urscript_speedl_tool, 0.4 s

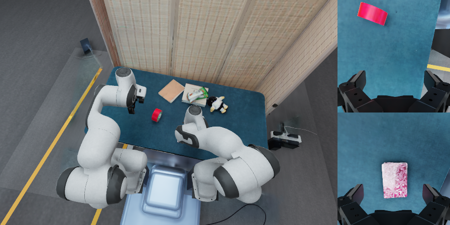R 158 1120 429, 1 100 1, 9 1 -100, 85. L -194 930 523, -1 100 1, -9 1 -100, 85. Camera 1244, 2 89 46, 100 -2 0

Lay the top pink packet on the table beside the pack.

speedl(in_tool([-0.035, 0.010, 0.076, 0.00, 0.01, -0.04]), a=5) # right
rq_move(0) # right
speedl(in_tool([0.000, 0.000, 0.000, 0.00, 0.00, 0.00]), a=5) # left
rq_move(0) # left
